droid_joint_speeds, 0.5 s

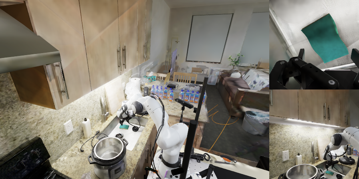R joints -34 60 -5 -80 8 151 -22, 593 -470 63, 13 -13 -98, 35 93 -8, 85. Camera -11 709 1081, 34 -86 -39, -93 -37 0

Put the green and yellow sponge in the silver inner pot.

[0.02, 0.25, 0.01, 0.67, -0.33, -0.87, -0.59, 0.00]
